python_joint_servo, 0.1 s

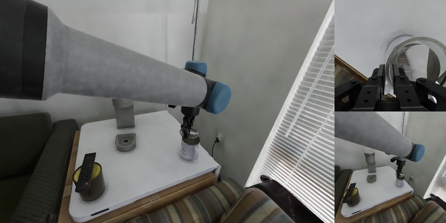R joints -200 -34 53 -108 -90 -117, 820 -148 149, -1 1 -100, 99 12 -1, 9. Camera 337 -334 521, 76 46 -46, 54 -84 4
arm.servo_j([-3.482, -0.590, 0.917, -1.889, -1.571, -2.036])
arm.gripper.move(0.009)

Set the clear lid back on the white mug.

arm.servo_j([-3.499, -0.584, 0.902, -1.883, -1.572, -2.052])
arm.gripper.move(0.000)
